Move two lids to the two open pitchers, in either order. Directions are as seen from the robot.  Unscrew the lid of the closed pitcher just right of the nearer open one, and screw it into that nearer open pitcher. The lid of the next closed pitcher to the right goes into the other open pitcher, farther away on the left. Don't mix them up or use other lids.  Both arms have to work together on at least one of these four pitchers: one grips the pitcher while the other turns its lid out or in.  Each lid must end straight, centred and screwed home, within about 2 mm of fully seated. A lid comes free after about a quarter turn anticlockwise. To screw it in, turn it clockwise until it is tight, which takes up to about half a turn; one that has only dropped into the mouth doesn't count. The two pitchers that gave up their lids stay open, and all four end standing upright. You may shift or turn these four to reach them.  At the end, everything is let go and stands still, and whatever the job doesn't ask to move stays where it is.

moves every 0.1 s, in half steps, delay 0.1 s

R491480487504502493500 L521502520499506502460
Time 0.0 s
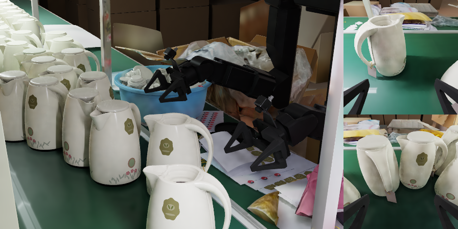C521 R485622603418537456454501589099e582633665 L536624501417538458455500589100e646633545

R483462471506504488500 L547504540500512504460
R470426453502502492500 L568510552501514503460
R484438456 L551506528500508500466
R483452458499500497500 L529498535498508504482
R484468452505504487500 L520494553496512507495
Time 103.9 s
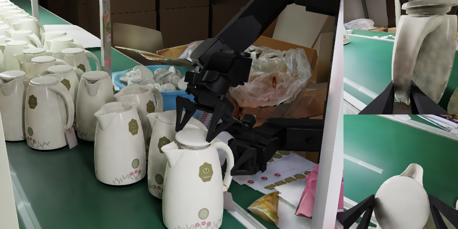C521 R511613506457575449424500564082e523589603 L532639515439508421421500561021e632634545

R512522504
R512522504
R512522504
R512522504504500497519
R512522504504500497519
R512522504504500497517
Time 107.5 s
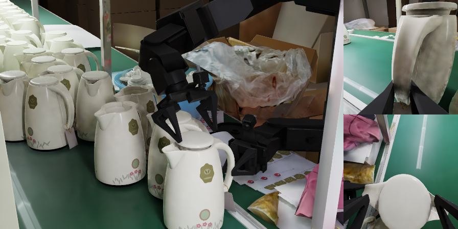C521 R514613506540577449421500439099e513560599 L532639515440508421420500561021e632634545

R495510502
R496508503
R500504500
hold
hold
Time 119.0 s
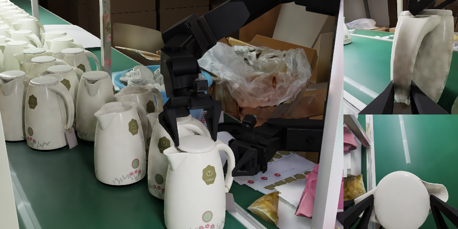C521 R513616504518578440405498470085e511572609 L532639514440508420420500560021e631634545

R500502513496528498490 L499500506
R498502513497530496490 L499500506
R498502513499530497490 L500500504
R499502511498530499490
R499502511496530498490
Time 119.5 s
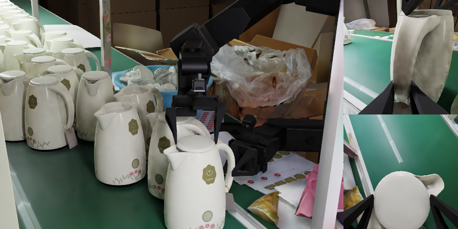C521 R513616504500578437400498497085e512580613 L532639514440508420420500560021e631634545

R500502509497530496490
R501502507499530497490
R500502504499530497490
R502502505497530496490
R500502504497530496490
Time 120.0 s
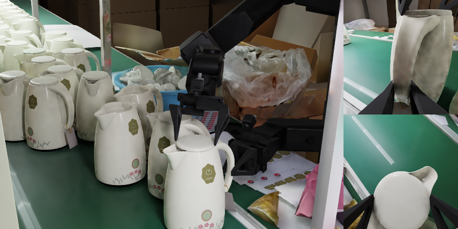C521 R513616505482577439403498525085e516585612 L532639515440508421420500561021e631634545

R500502504499530497490
R500504504499530497490
R500504504498530499490
R500502504498530499490
R501502503499530497490
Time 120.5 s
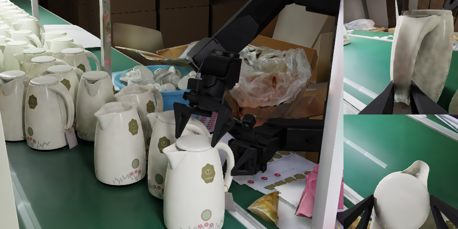C521 R512616506466576445414499552085e521589607 L532639515439508421421500561021e632634545

R502502501501530498490
R504502497500518500490e509492478 L501498494
R504502497 L500498496
R502504501
R502504501
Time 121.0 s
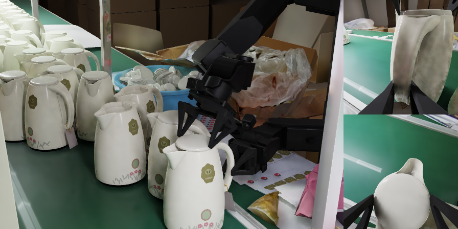C521 R512616506457576451425499566084e524589602 L532639515439509421421500561021e632634545

R502506501
R504506502
R504506502
R502504501
R502504501
R504506502
R504506502501498498516
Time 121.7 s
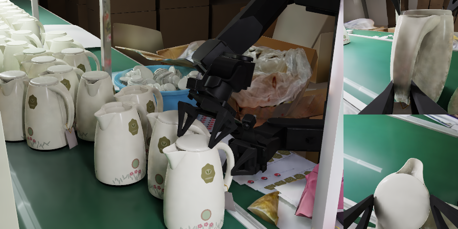C521 R512616506457576451425499566084e524589602 L532639515439509421421500561021e632634545

R502504501501498498516
R501502503501498498515
R496500503
R496502504
R496500504
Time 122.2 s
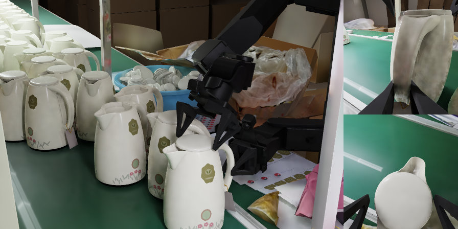C521 R513617506458576451424499565099e524589602 L532639515439509421421500561021e632634545

R496500503
R496480503500498500500
R496462503500494500500
R494454499497482501500
R487454498496474503500
R481472506496472503500
R481482506496470503500
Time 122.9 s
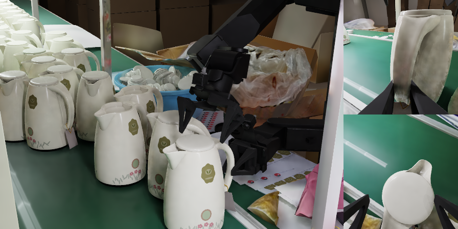C521 R515613505468578446414500551099e520586605 L532639515439509421421500561021e632634545

R481484506497470501500
R482482504497468501500
R479480503496468503500
R472486506498470504500
R468492506499472502500
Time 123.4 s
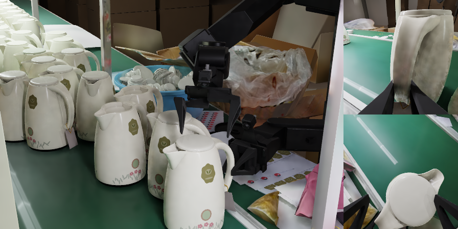C521 R518611505489577437402500518099e514583612 L532639515439508421421500561021e632634545

R465494507499472502500
R465494507501474503500
R466494505501474503500
R469496504501472503500
R466498505504472502500
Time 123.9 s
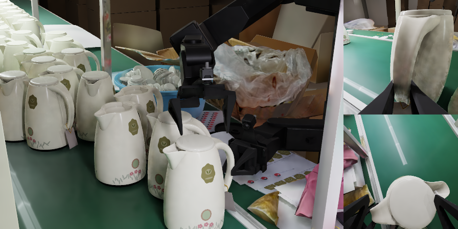C521 R518610505511576436401501484099e510577614 L532639515439508421421500561021e632634545

R466504505504472502500
R470502501503472504500
R479502496504470502500
R492496489502468501500
R491502487502468501500
